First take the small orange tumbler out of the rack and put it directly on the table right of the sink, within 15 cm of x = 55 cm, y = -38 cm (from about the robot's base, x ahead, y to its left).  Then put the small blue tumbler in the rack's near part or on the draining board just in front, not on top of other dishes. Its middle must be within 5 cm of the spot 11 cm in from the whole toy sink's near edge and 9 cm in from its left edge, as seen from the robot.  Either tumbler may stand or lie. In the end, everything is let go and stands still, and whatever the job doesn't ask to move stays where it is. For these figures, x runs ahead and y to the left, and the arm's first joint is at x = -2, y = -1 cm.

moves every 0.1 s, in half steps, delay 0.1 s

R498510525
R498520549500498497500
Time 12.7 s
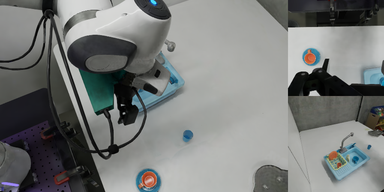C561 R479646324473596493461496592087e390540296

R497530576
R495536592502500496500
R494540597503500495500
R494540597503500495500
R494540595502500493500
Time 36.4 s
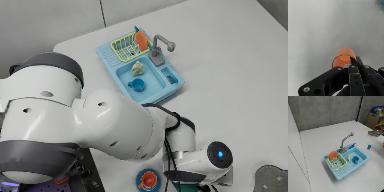C561 R544731290496600498446500584006e458587294

R523510502503502492494
R523510502505504493494
R523510502505504493494
R523504502503504492494
R521500503503502492494
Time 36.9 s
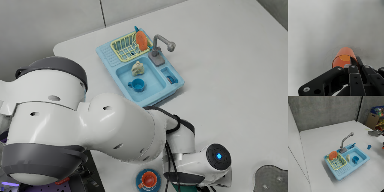C561 R544734290496600498447499585006e460590294

R521496503503502492494
R518496503502502493494
R518498503503502495494
R518496503503502495494
R517496504503502495494
R511498504
R506498500
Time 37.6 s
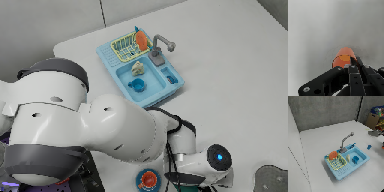C561 R546734290499600499447500585006e460591294

R501496502
hold
hold
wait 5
R499498498500500500521
R499498498500500500521
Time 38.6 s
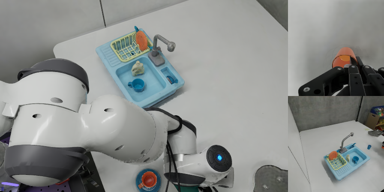C561 R547734290499600500448500585006e460591294

R497498500500500500520
R498498501500500500511
hold
hold
hold
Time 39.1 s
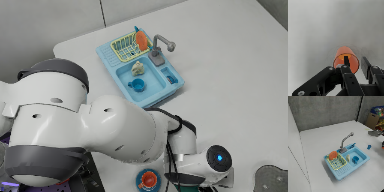C561 R547734290499600500447500585026e460590294

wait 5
R497474500
R497448500
R497426508
R489414518
R481424543
R478438564500500506500
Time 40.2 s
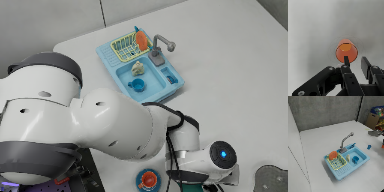C561 R550725291502600500447501585026e458586294

R476460582498500507508
R476476592498500507508
R478488593497502505515
R481492591497502505509
R482496587497500505516
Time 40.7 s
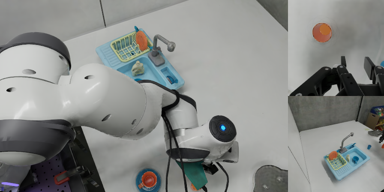C561 R549718307502600501444500583040e455580300

R485496584497500505509
R487498583495500507516
R491500579494500505508
R495500555494502505506
R499504548494502505505
